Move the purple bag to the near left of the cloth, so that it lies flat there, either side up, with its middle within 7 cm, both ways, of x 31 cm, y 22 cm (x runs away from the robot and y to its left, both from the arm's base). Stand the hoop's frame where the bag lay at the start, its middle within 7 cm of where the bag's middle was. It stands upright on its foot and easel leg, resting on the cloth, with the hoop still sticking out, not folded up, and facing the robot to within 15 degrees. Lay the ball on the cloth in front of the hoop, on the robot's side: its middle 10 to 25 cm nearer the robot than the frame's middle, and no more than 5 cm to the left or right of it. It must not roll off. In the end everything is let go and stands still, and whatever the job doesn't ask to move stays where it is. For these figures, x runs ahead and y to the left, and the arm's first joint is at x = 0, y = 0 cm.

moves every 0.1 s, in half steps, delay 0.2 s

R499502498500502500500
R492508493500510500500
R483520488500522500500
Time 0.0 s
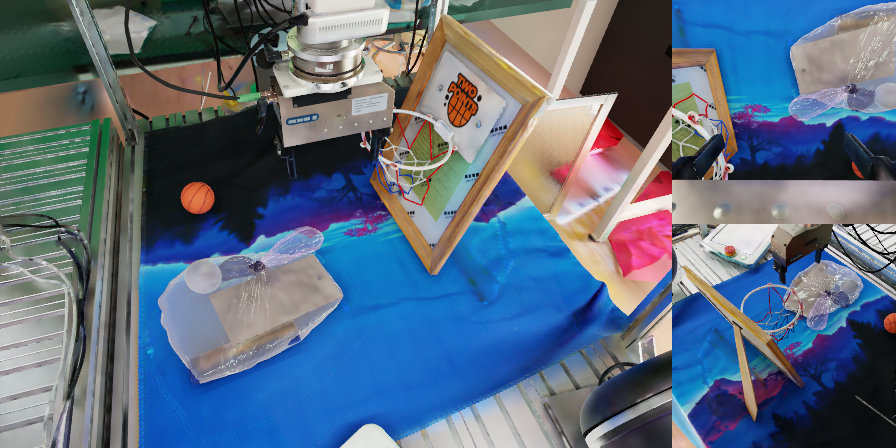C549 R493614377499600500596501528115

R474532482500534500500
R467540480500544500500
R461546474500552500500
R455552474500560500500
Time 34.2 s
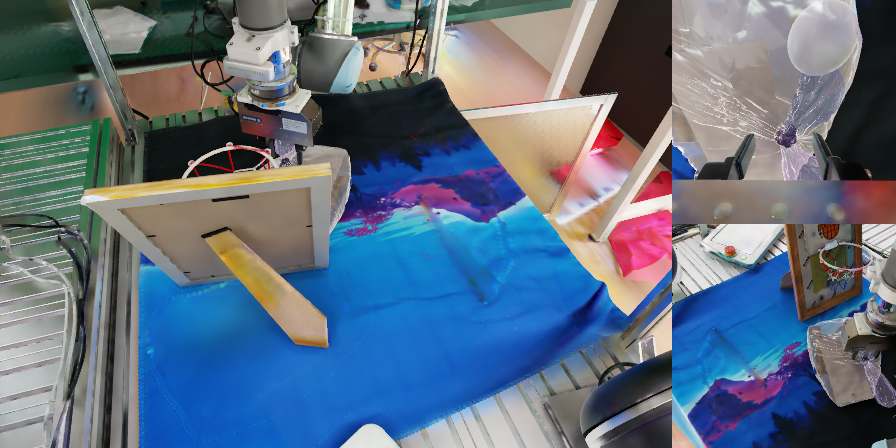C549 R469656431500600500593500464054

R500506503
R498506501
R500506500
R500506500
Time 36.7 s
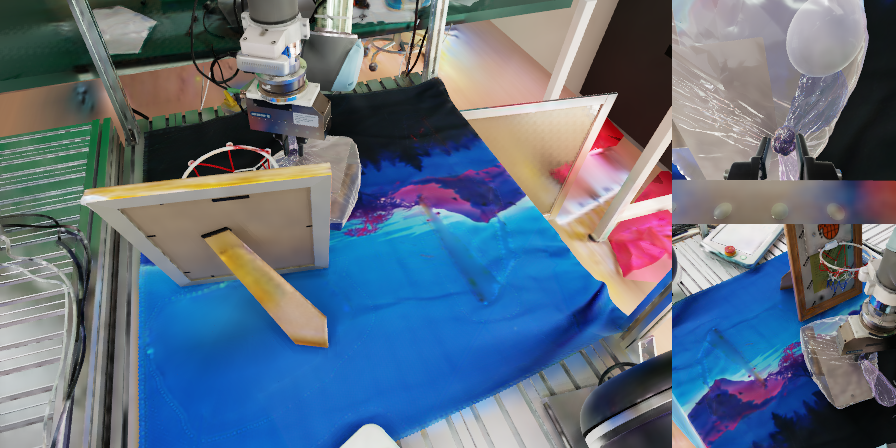C549 R479647433500600501598500482021

R520476503500488500490
hold
hold
hold
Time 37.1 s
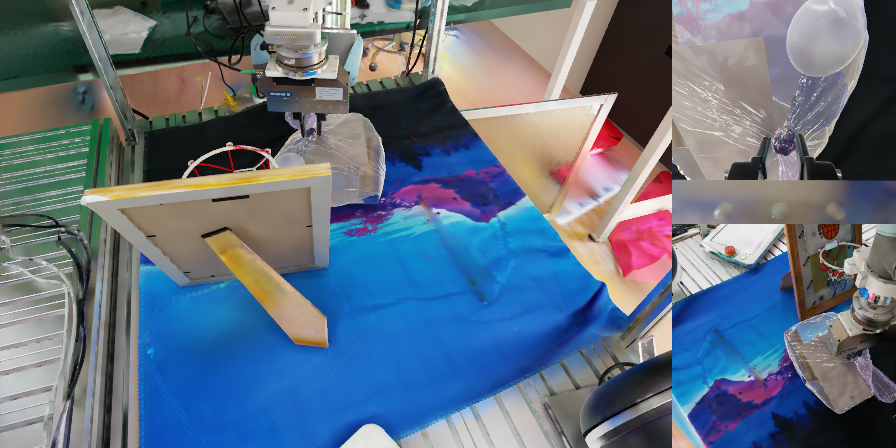C549 R483643433500600501600500490021

hold
R509500498500492500490
R532506496500472500490
R566516495500442500490
R599526498497414500490
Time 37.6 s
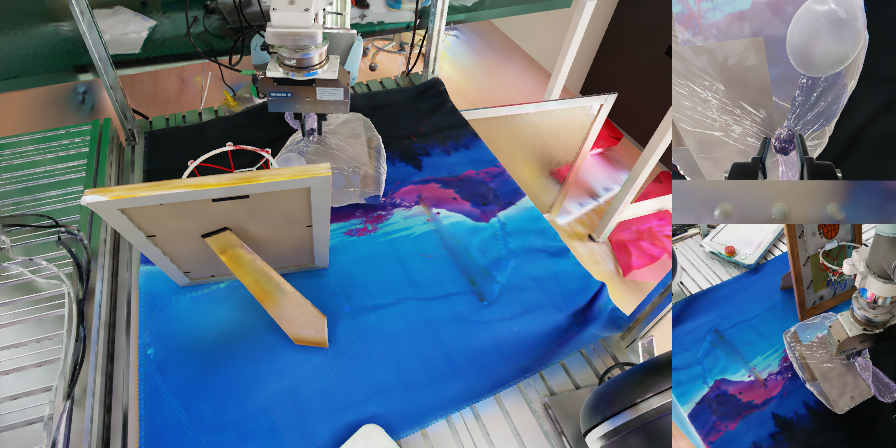C549 R485643433500600501600500496021

R623532508499396498490
R636536521500388500490
R637540532501390502490
R625534536500400500490
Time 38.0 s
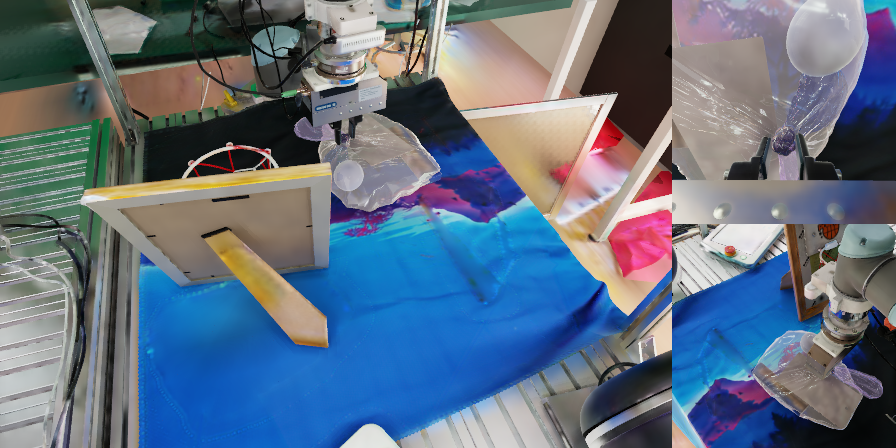C549 R508649435500600500579500561021

R600528537499420498490
R563518528499448498490
R528510514500478500490
R506506505
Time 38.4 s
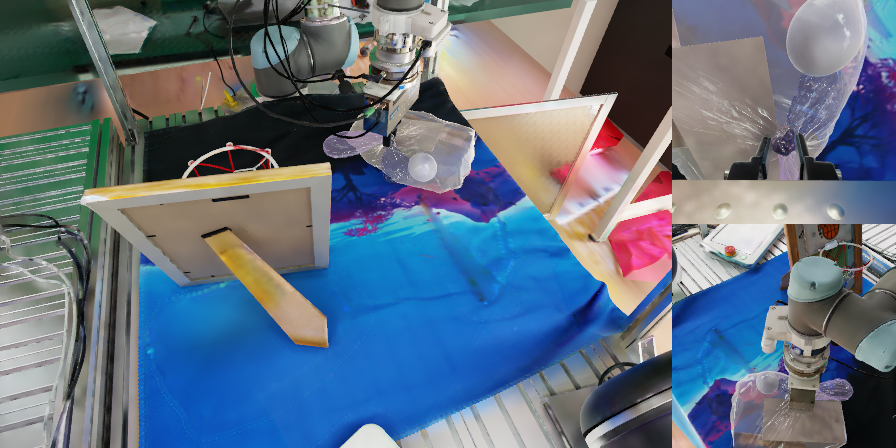C549 R525653440500600500545500590021

hold
hold
hold
hold
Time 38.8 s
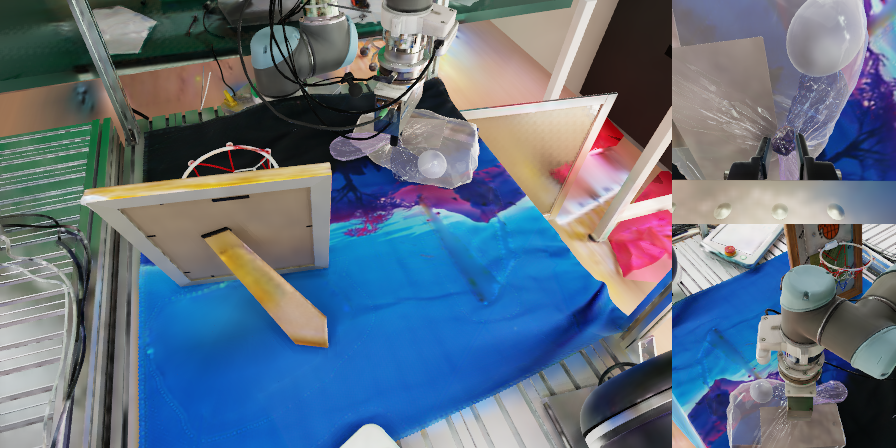C549 R525654441500600500543500590021

R500502500
R500504500
R500506500
R498508501
R498508501
R498508501
R498508501
R498508501
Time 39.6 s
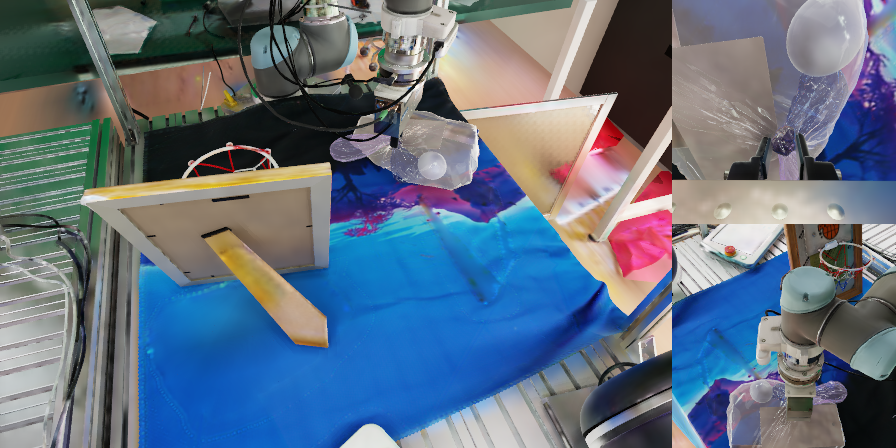C549 R525655441500600500543500590021

R498506501
R498506501
R498508501499498498490
R498508501
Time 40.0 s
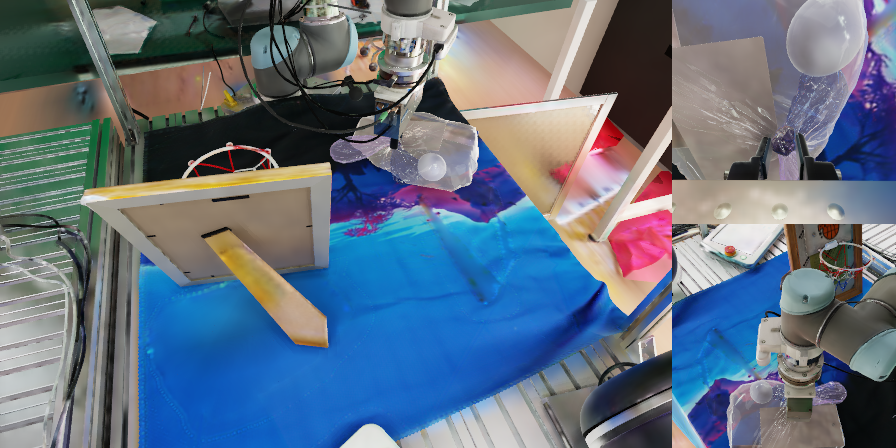C549 R525656441500600500543500590021

R498508501
R500506500
R500508500
R498508501
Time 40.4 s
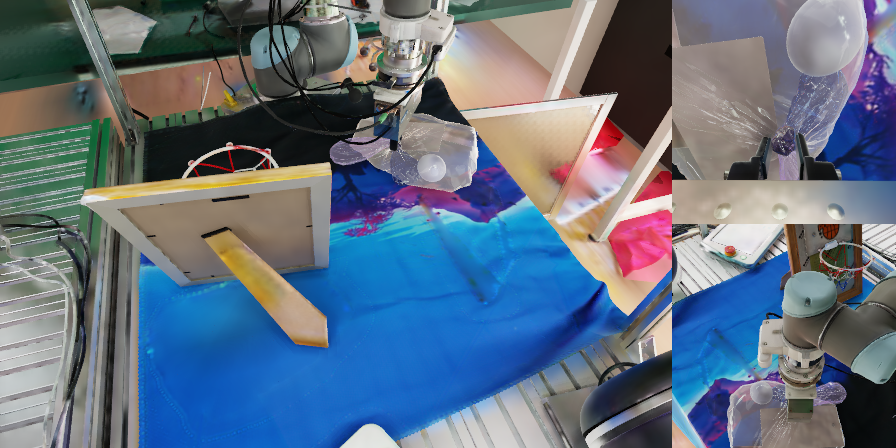C549 R525657441500600499542500591021

R498508501
R498508501
R500504500
R500504503
